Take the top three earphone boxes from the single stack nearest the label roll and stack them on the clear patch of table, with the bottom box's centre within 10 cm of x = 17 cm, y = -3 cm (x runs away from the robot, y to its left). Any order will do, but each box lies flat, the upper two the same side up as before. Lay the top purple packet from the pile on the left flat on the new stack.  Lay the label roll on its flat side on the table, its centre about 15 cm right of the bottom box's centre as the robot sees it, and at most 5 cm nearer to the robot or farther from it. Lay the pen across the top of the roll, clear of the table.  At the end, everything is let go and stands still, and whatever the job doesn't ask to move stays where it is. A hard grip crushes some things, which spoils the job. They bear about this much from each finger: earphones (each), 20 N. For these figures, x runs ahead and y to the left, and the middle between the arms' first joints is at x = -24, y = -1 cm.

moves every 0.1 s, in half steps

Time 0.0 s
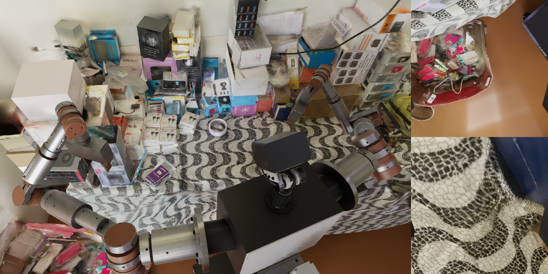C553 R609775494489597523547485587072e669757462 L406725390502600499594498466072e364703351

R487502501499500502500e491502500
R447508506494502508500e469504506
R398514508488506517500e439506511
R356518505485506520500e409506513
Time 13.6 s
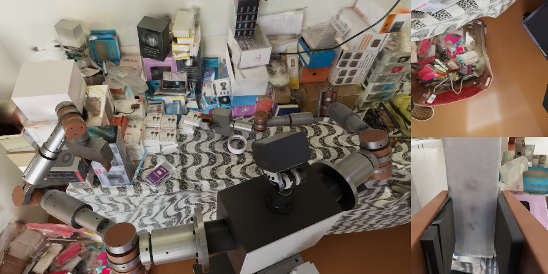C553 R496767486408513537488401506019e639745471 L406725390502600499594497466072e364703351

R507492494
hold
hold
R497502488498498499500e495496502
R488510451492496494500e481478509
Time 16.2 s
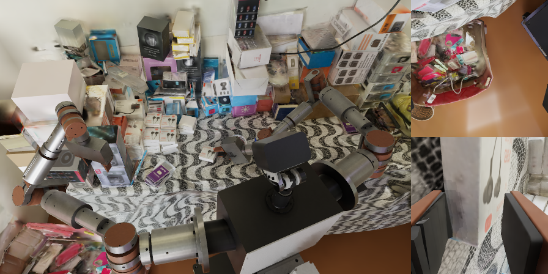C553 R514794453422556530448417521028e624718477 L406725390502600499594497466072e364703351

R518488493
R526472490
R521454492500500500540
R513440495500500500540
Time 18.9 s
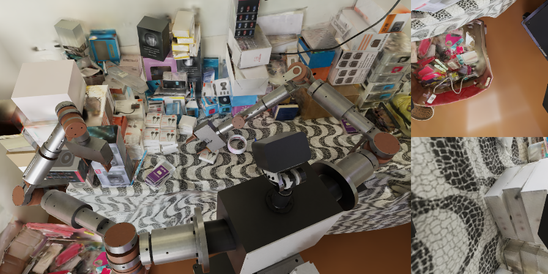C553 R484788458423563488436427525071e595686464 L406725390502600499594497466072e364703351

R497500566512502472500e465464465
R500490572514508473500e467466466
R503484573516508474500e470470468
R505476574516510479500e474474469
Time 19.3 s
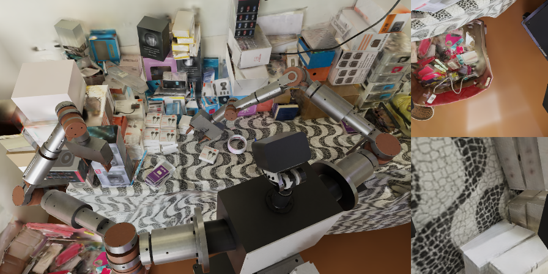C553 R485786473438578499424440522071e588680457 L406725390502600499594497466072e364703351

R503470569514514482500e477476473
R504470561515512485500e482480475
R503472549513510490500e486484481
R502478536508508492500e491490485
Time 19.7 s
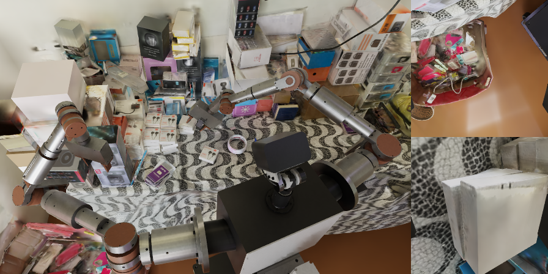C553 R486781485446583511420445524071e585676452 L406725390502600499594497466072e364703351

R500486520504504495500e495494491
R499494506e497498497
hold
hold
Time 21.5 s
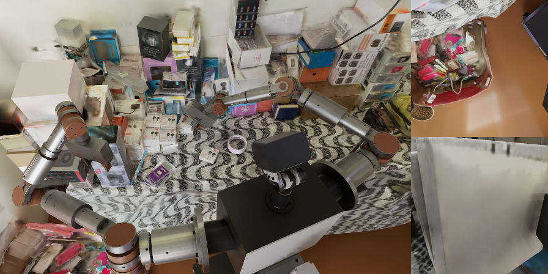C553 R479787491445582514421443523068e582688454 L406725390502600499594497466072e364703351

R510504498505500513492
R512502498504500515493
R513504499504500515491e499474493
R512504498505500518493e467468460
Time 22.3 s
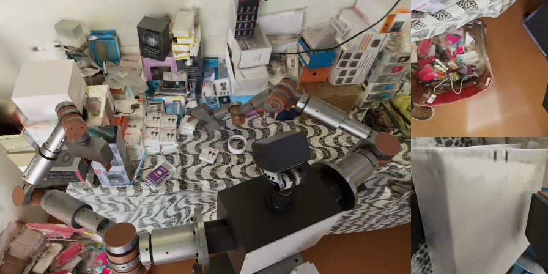C553 R483787491428566519437425519056e575679444 L406725390502600499594497466072e364703351

R511492496511498520500e487498484
R509498500505502518500
R507500499504502515500
R507504499503500512500e517512527
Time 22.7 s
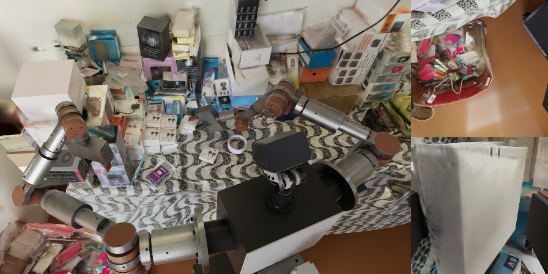C553 R484785490419555522447416515056e573680443 L406725390502600499594497466072e364703351

R507504499502500510500e526512535
R506500501502500512500
R504500500502500512500
R505502498502500512500
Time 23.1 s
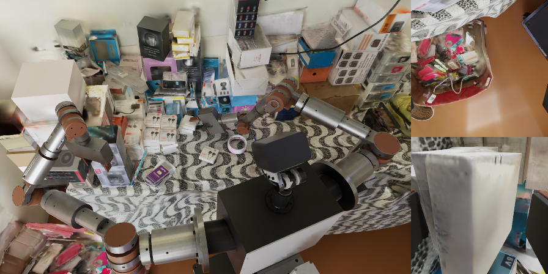C553 R485785490415548523454412513056e576683447 L406725390502600499594497466072e364703351

R505502498504500511500e530518537
R504504500502500505500e535514541
R505498504499502508500
R506498502502502512500
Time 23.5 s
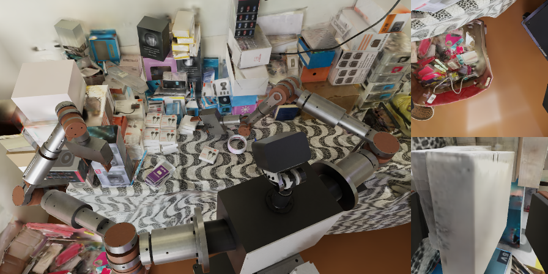C553 R485784490412540524462408511056e582686454 L406725390502600499594497466072e364703351

R505504498503500512500
R506504496504500511500e532530536
R507504499502500510500e538530538
R505500504499502508500
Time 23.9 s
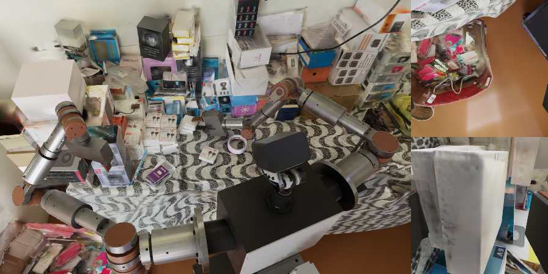C553 R487784490409532525469405508056e586691459 L406725390502600499594497466072e364703351

R504504502
hold
hold
hold
R496504500500502500487
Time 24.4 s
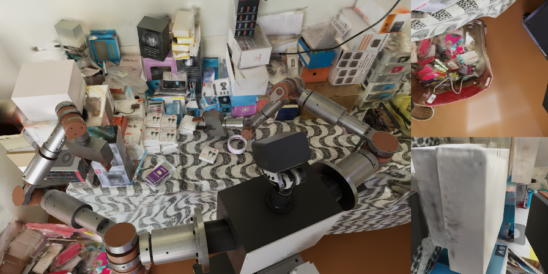C553 R487785490409532526470405509052e587692459 L406725390502600499594497466072e364703351

R492508503500506500487
R493506501500504500490
R496500498500500500492e518508514
R500492500503500508491e528518525
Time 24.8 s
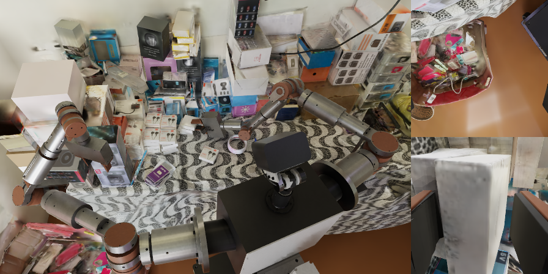C553 R485785490409530527471405509036e587694460 L406725390502600499594497466072e364703351

R503486503504502515493
R506494501503500512493
R503492497503500514494
R503496499502500510492e518524514
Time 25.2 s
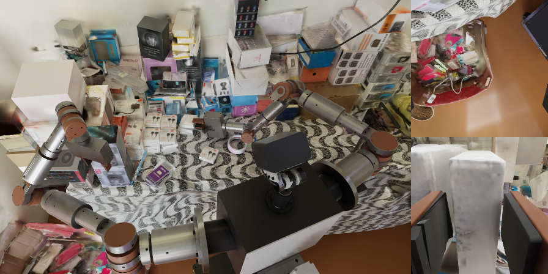C553 R486782490406519528481402506026e590699463 L406725390502600499594497466072e364703351

R500500500501500503493e518514514
R501496503
R500494500
R509478493
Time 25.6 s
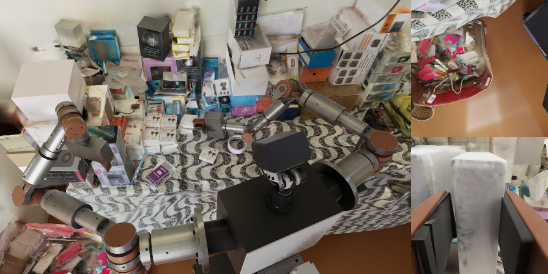C553 R486782489406519529482402506023e592699464 L406725390502600499594497466072e364703351

R520462485
R537448470
R552440455e533432510
R531464474e525462508
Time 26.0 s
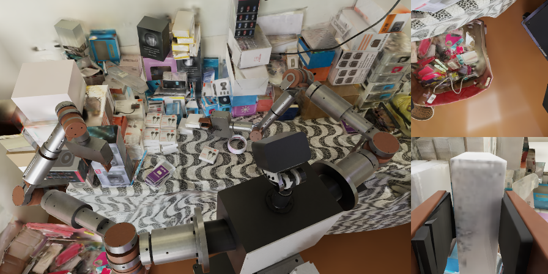C553 R494772483406519528482402506023e596689466 L406725390502600499594497466072e364703351

R505488498
hold
hold
R503504493e500500500
R509512474497506497500e498500499
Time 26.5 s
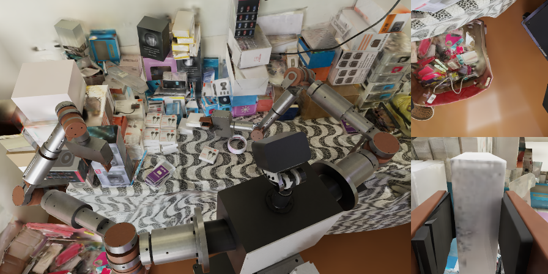C553 R495771481406519530482402506023e597687466 L406725390502600499594497466072e364703351

R516524448494510489500e497498497
R524532423490510483500e495496496
R535534408490508478500e493496495
R541534400491504474500e493496495
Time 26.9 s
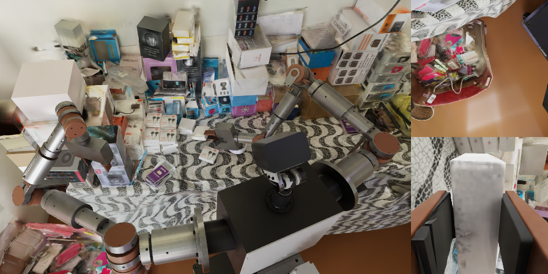C553 R501778468412532535470405513023e596687465 L406725390502600499594497466072e364703351

R542532403493502475500e493498495
R538524418496498479500e493500495
R525514448497498486500e497498497
R508504482e498498499
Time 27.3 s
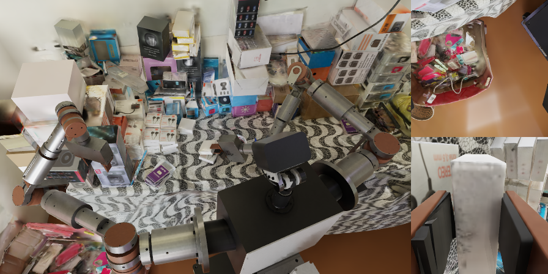C553 R509783451418547533456412516023e595687464 L406725390502600499594497466072e364703351

hold
hold
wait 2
R503512499
R503522499500498500500
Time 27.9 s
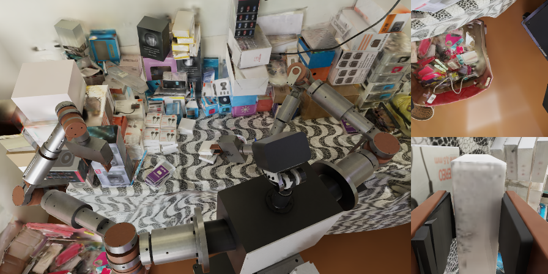C553 R509784450418547533456412516023e595688464 L406725390502600499594497466072e364703351

R501520498
R500512500
R503512499498500499508
R508516497498500499508
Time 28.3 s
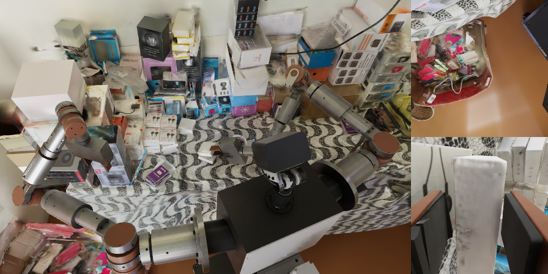C553 R509787450418547532456412516030e595691465 L406725390502600499594497466072e364703351

R508516497
R508516497
R516508494
R524502491
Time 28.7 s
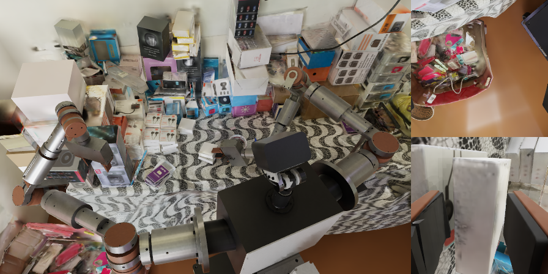C553 R512790448418547532456412516031e595693465 L406725390502600499594497466072e364703351

R524500491
R526486490
R529474489
R521454492500500500519
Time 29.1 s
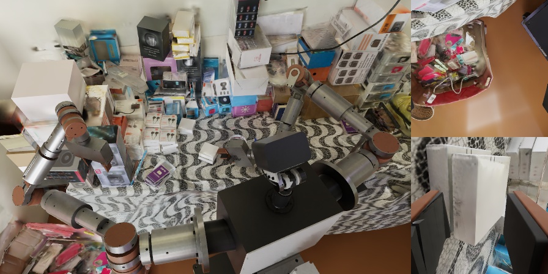C553 R518786446418548532455412516038e597691466 L406725390502600499594497466072e364703351

R513440495500500500519
R504460500
R499488502
hold
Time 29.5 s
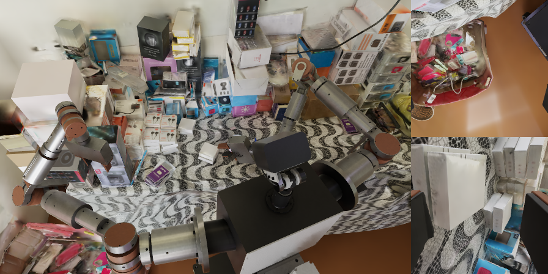C553 R519779446418548532455412516050e599684466 L406725390502600499594497466072e364703351

hold
R497500503e502502501
R482502512499498502500e505502504
R462502523498496506500e510504507
R450500535495496507500e515504511
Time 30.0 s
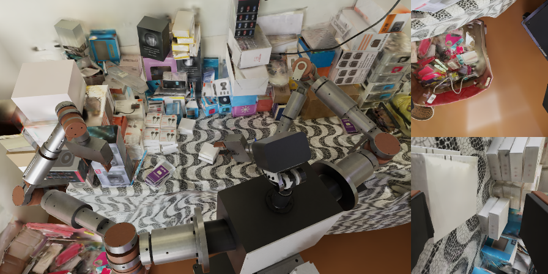C553 R514779448416546530457411516050e600684466 L406725390502600499594497466072e364703351

R443500547495494507500e520504513
R441498562498492506500e522506514
R444496574498492504500e524506515
R450494585499492502500e527506514
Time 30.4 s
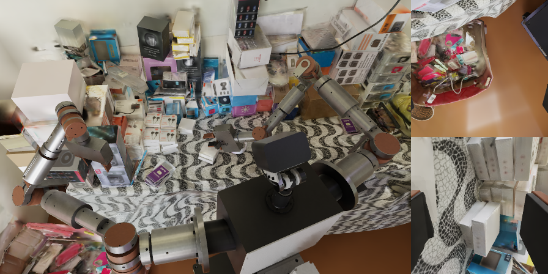C553 R500779462413544522459410516050e605686470 L406725390502600499594497466072e364703351

R460496592500492500500e525508513
R474496596503494499500e525508513
R486500594504496495500e523508512
R498502586503496493500e522506510
